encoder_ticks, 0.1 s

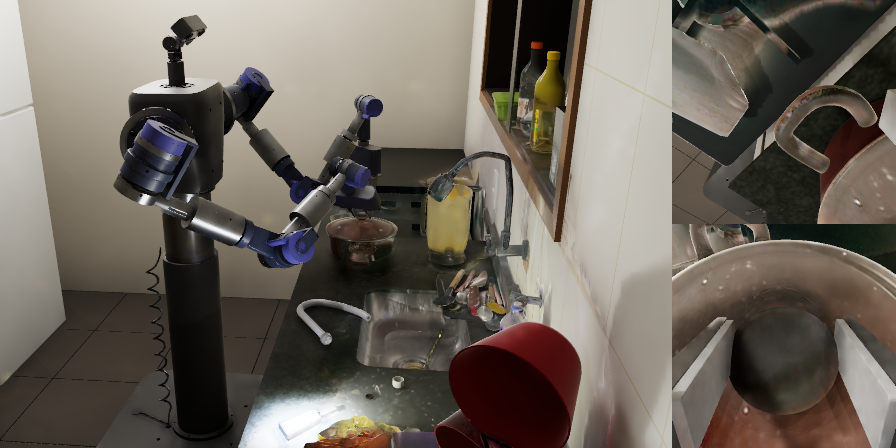R joints 149 -105 -125 -60 39 68 -16, 425 272 130, 19 71 -68, 97 -26 0, 43. L joints 39 102 -111 -107 43 145 -15, 417 471 138, 2 1 -100, 67 -74 0, 90. Camera 557 -1774 842, -10 93 -34, 99 10 0
3741,854,624,1361,2494,2825,1866,43,2490,3209,784,833,2536,3703,1877,90

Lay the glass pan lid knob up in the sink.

3755,858,638,1337,2496,2857,1877,0,2489,3213,785,835,2537,3701,1874,90
